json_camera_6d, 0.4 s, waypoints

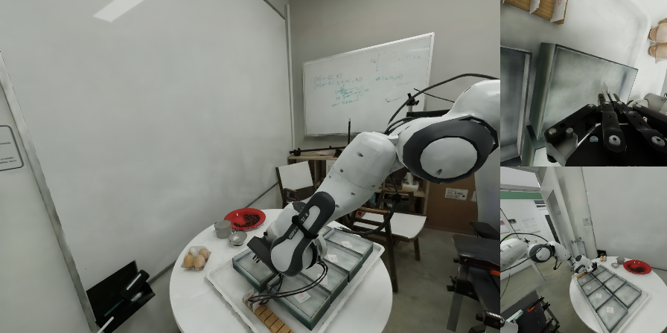R 25 371 802, -40 72 56, -71 -63 30, 2. Camera 628, -9 -97 -24
{"arm": {"position": [0.025, 0.371, 0.802], "rotation": [-0.573, 0.281, -0.770, -0.713, -0.635, 0.298], "gripper": 0.002}}

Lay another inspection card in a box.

{"arm": {"position": [0.021, 0.377, 0.809], "rotation": [-0.603, 0.243, -0.760, -0.679, -0.657, 0.329], "gripper": 0.015}}
